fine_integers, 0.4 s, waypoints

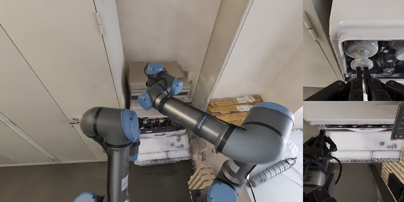R 490 -31 290, 0 0 -100, 5 -100 0, 80. L 541 109 17, 70 3 -72, 4 -100 0, 6. Camera -106 16 983, 69 -3 -72, -5 -100 0
49033,-3069,28975,-31373,-806,-67,7966,54140,10925,1698,-28934,-652,-11788,588

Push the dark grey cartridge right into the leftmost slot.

48992,-3106,29090,-31431,-818,-30,8004,54693,10931,1618,-28947,-634,-11661,629
